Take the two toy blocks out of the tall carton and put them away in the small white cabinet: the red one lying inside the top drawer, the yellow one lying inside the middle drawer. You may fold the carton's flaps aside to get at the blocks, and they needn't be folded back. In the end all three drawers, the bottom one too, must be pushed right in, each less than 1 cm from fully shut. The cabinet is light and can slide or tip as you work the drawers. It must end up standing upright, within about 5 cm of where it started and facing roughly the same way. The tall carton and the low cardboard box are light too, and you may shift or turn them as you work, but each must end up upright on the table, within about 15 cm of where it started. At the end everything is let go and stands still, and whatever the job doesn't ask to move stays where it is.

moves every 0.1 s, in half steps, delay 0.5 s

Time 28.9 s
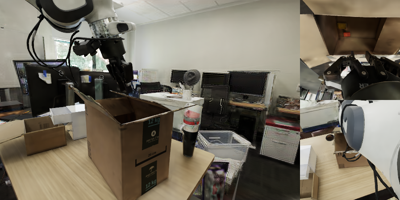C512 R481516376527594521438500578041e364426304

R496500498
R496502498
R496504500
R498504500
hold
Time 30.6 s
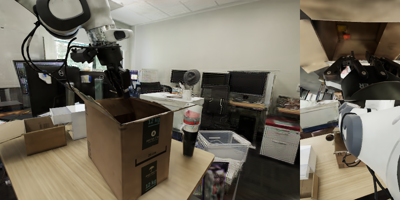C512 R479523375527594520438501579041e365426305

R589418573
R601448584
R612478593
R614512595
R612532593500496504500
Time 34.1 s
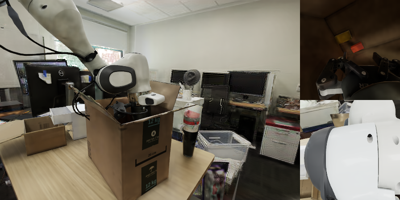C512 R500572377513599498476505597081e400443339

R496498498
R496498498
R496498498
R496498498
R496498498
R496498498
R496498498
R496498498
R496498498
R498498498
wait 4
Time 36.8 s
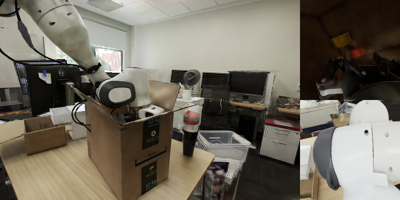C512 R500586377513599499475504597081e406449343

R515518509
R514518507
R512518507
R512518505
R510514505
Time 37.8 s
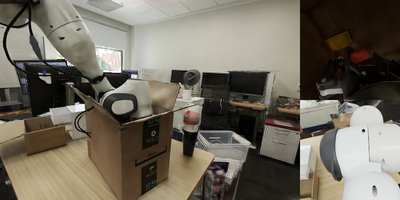C512 R502594377513599499475504597081e410455345

R498494498
R496494498
R496494498
R496494498
R496496498
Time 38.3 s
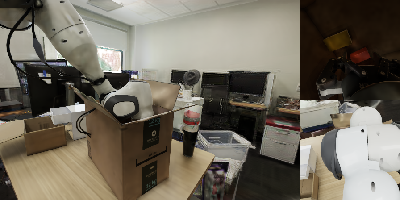C512 R503594378514599499475504597081e411456346

R496496498
R496496498
R496498498
R496498496
R494500496
R494500496
R494500496
R496500498
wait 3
R498500500500500500466
R500500500500500500466
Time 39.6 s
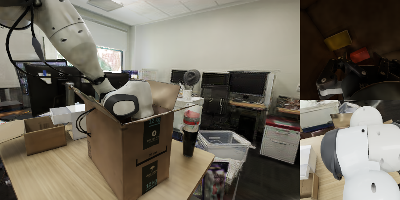C512 R503594378514599499475504597081e411456346

R500500500500500500469
R500500500500500500479
R500502500500500500486
R500502500500500500486
R500502500500500500486
hold
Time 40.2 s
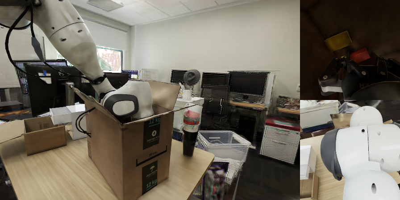C512 R503594378514599499475504597065e411455345

R494476500
R488452499
R484422499
R478398497
R478372493
R475354489
R475334487496500500490
R473322486494500502490
R445332487481492515490
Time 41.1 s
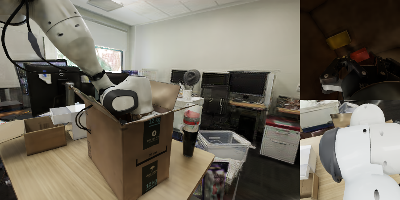C512 R502588378513599500475503597061e408452343

R419348491466482526490
R395372518469482522490
R383392545479484511490
R374408564490492501490
R366414570500496494490
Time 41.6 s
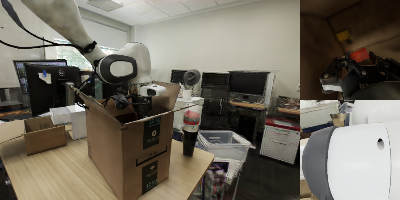C512 R497557377509600499471504595061e395439335

R360416569505500488490
R358414565509502485490
R356414563511504485490
R354414563513504485490
R354424567513504485490
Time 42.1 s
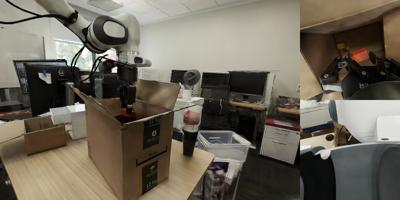C512 R477537384499599489459510590061e384432328

R354434571511504485490
R352460577509504485490
R353480583509502485490
R357512587507502488490
R363536592507500490490
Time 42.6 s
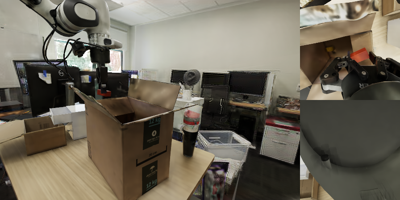C512 R449521400505600496456506590061e369426316

R376566596506500492490
R384586597506500492490
R392604601504500494490
R394616605502500496490
R396620608502500498490
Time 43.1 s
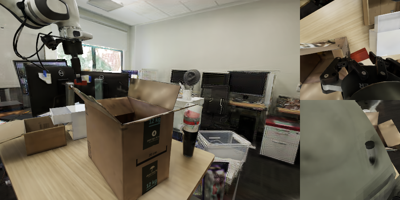C512 R415515416511599502454503589061e359426310

R396622610502500498490
R410606604502500498490
R422590597
R453558577
R479532557
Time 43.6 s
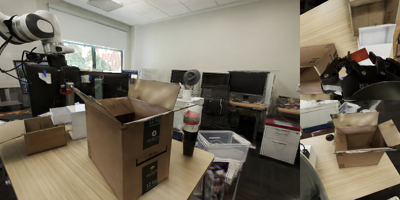C512 R393530429513599503451504587061e359426317

R497512544
R504502536504504498490
R504502532504504498490
R504504528
R501506522
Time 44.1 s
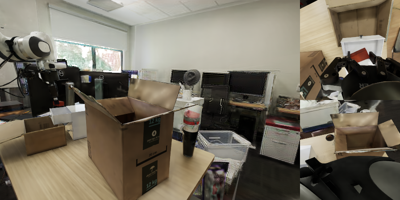C512 R377547440513599502448505585061e363429332

R499508516
R499506510
R500502506
hold
hold
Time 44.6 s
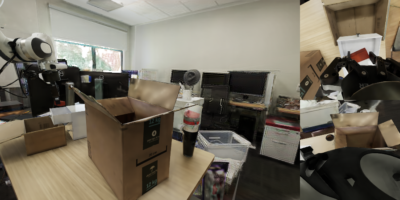C512 R377547443514599503449505586061e364430334

R500496496
R500498496
R500498496
R500498496
R500498496
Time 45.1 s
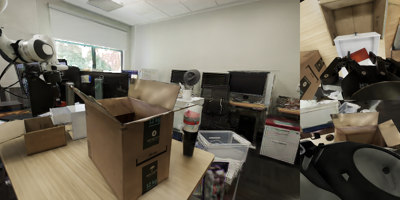C512 R377548446514599503450504587061e365431336

R500498496
R500498496
R500498496
R500498496
R500498496
R500498496
R500498496
R500500496
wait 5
R500522500500490500490
R502542498500482500490
R502564496500482500490
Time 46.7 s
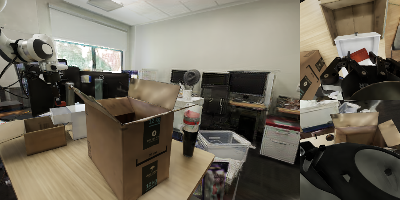C512 R377548445514599503450505587061e364431336

R504578498500484500490
R504584504500490502490
R504584508498494502490
R505572510
R505558512
R503538512
R503524512
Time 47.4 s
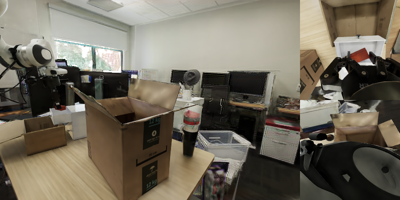C512 R377556443514599505443504582061e365432338

R503514512500502500514
R503510512500502500513
R503508512500502500513
R503508510500502500505
R503466510
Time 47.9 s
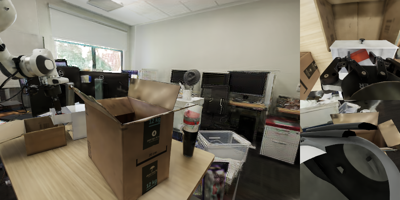C512 R377565443513599505441504581061e367434343

R503424510
R496408502
R485402487
R449430451494498502484
R417460423490496503484
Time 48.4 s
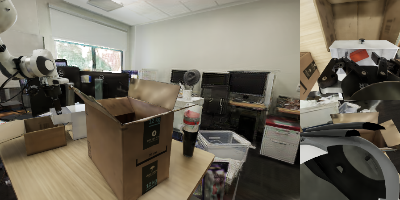C512 R377566444514599505441504581074e367434343

R406486409490494503471
R408498405490496503481
R444522427490498503485
R475544449492500502492
R496556470492502502500
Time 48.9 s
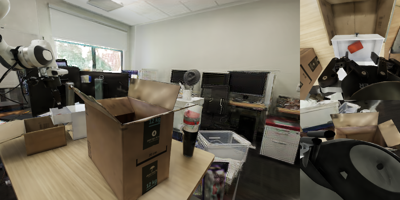C512 R374553445515599506442504581061e364431337

R505562486494502502500
R529546512498500498500
R550530535502498494500
R571514554505496488500
R582506567507496486500
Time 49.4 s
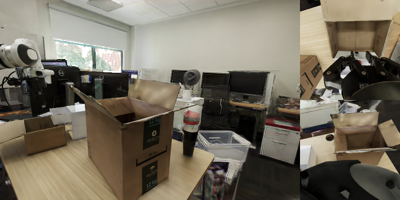C512 R363556435515599502440507579043e361430333

R584504571511496481500
R585506573515498479500
R570506562511498483500
R553506549508500492500
R530504532
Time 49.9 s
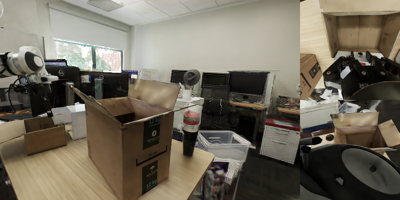C512 R372563439520598503438510578043e364432339

R517500521
R509500513
R505498510
R504498508
R504500506
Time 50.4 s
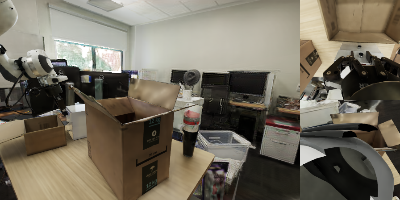C512 R383564448529595510438511578043e367435344

R504500504
R504500502
R502500502
hold
hold
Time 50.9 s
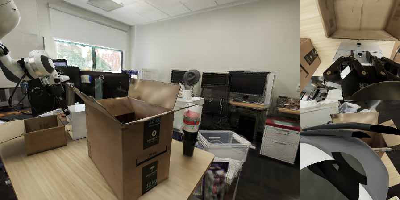C512 R385564449529595510438510578043e368435345

hold
R485502489
R473504478
R470524476
R474544475
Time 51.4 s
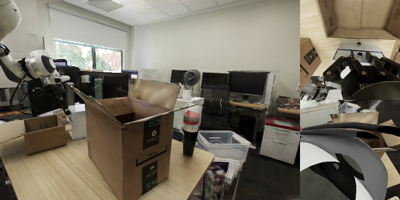C512 R385564450529595510439510578043e368436346

R487564483500500500492
R498578492500502500492
R506572498500502500494
R510562501
R506536504
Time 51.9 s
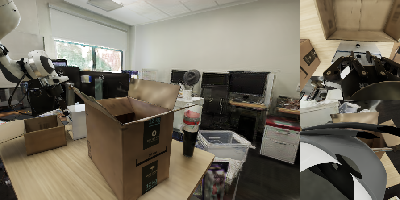C512 R383565449529595510438510578043e368436346

R500516506
R496502504
R494498502
R496498500
R496498498
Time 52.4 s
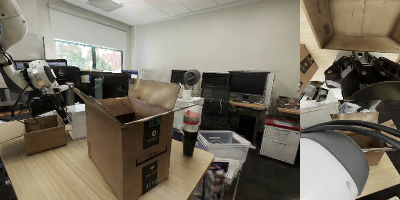C512 R384578448529595510438511578035e370440352

R496498498
R498498498
hold
R502498498
R502498496
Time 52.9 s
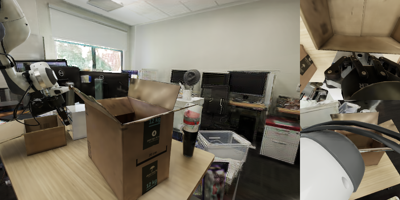C512 R384578449529595510438510578035e371441354

R500498496
R500498496
R500498496
R500498496
R500498496
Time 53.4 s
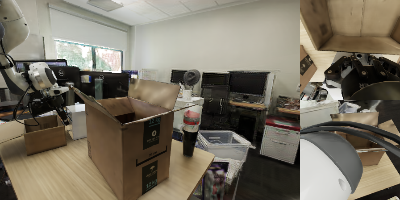C512 R384578449529595510439511578035e370441354

R500498496
R500498496
R500498496
R500498498
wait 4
R500500500500500500466
R500500500500500500466
R500500500500500500469
R500500500500500500479
R487500491498500502486
R475502479498500502485
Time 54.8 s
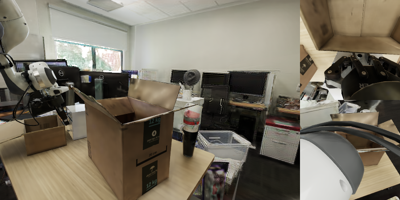C512 R384578448529595510439511578032e370440353

R454502463494500508485
R435502450489502513490
R422502439485502519490
R416500431481502523490
R418500431479502523490
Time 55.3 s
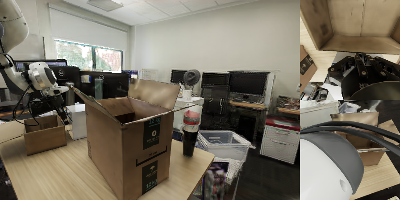C512 R383578448529595510439510578015e369440353

R424500432479502523490
R443500445483500517490
R457500458489500511490
R474500472490500507525
R485500479492500504525
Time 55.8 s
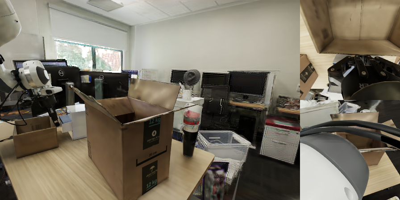C512 R372578440522597505439509579015e368438350

R491500485492500504525
R495500488494500504516
R495498490494500504507
R496496492494498504500
R496496494
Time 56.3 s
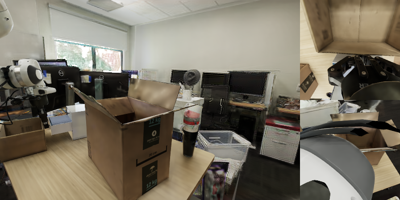C512 R363578434515599500439510579024e366436347

R498496496
hold
hold
hold
hold
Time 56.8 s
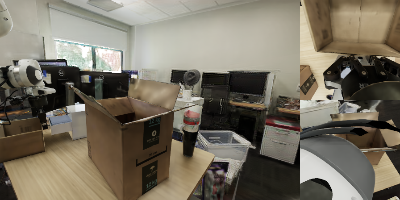C512 R363579432514599498439510579041e366436347

R488472499
R478442493
R493408488502506498500
R513382485502510498500
R569378486502518496508
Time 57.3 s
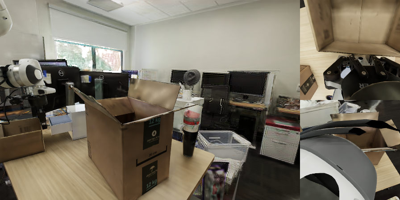C512 R363578432513599497438511578041e366435346

R615384485502526496508
R648394489504530496511
R660402492504534498505
R658406494502534498510
R654406499502534498506
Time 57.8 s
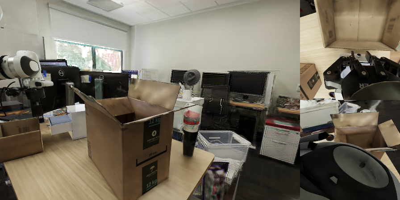C512 R362566431512599496441511580042e363432338

R650406501502534498510
R650406503502534498505
R654412495502538498509
R659416486504540498505
R662430470504546498507
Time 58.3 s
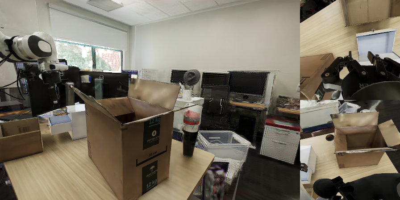C512 R391544427514599494460511591059e363428326

R664442456506550496500
R658460436506556496505
R653476421508560494500
R644492403508564492500
R638504391508566492500
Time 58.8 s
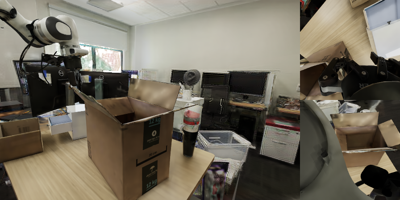C512 R417528425514599492479511597070e365427323

R631514382509568489500
R627524376509568487500
R625532374509568485500
R625538372507568486500
R625550374501566488500
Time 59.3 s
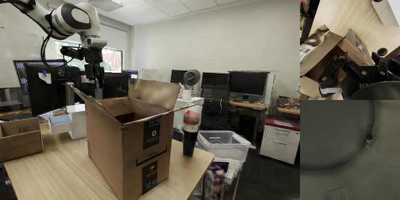C512 R446521410513599491513507599075e369427321

R629562378497564490500
R630590394488558497500
R631614406480554501500
R622640431476546505500
R615658445474540508500
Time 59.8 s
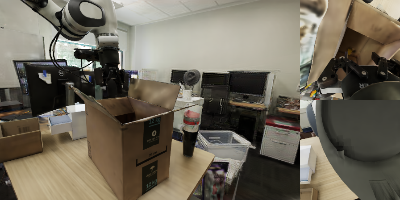C512 R468524385512599490551502586075e372427318

R590666465478528503500
R569668480482520501500
R550648491488512497500
R538628496492508492500
R534584498496506492500
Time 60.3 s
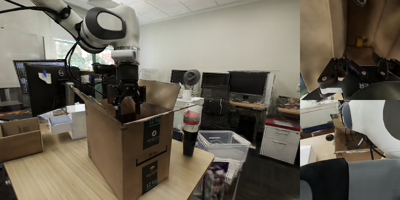C512 R487543364502598481577511563075e386432324

R532546498495504490500
R530520498495504490500
R530508498497504490500
R528506496497504490500
R526508496496504492500
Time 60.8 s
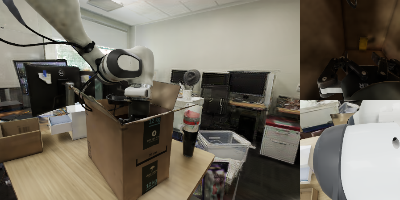C512 R491569361496597474581518556075e401441334

R522510495496502492500
R516510497496500494500
R510508499
R504504502
hold
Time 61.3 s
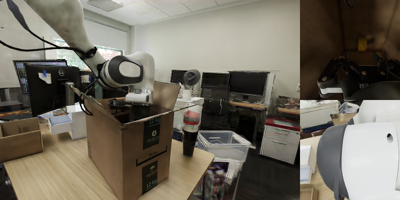C512 R493570361498597475582517555075e402443335

hold
hold
hold
R496498498
R496498498
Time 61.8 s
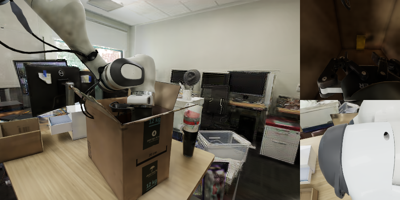C512 R495571361500596473582515555075e404444336

R496498498
R496498498
R496498498
R496498498
R496498498
R496498498
R496498498
R496498498
R496498498
R500524502
R502548506500502500500
R506570508
R513590513
R513592513
R513586513
R513574513
R513564513
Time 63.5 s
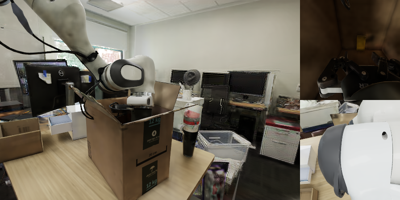C512 R495573360500596472582516555075e404445337

R513554513
R513548513
R513536513
R513524513
R515516513
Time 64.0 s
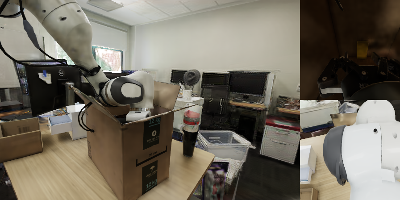C512 R494587360500596472582517555075e409450340

R515512513
R515512513
R513514511
R511514509
R506512508
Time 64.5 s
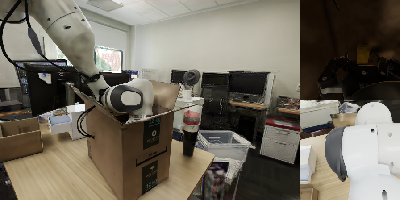C512 R494592360500596471582517555075e411453342

R504508506
R500502506
R498498504
R498496502
R498498500
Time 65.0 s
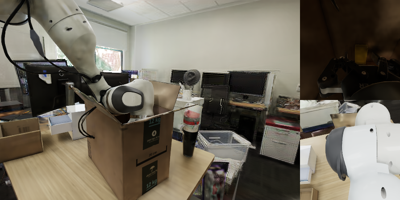C512 R495593361501596472582515554075e412454342

R496498498
R496498498
R496498498
R496498498
R496498498
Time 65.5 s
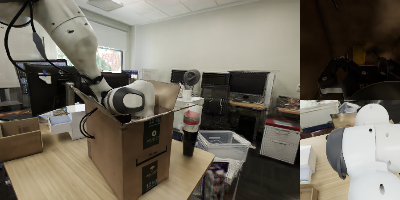C512 R496594362501596472583515554075e412455343

R498498496
R498498496
R498498496
R498498496
R498498496
R496498498
R496498498
R496498500
R498496500
R498496500
R498496500
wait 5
R500500500500500500460
R500502500500500500460
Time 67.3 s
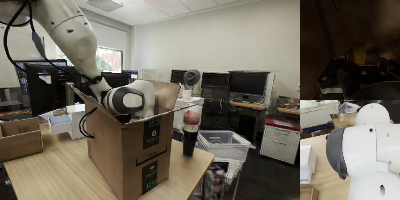C512 R496594362500596473583515554075e412455342

R500500500500500500460
R500500500500500500460
R502500500500500500470
R502500500500500500480
R502500500500500500484
R502500500500500500484
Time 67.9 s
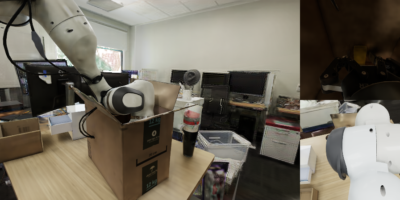C512 R495594362500596473583515554052e412454342

R496476500500500500471
R490452503500500500471
R482422503500500500463
R476400503500500500463
R472374504500500500463
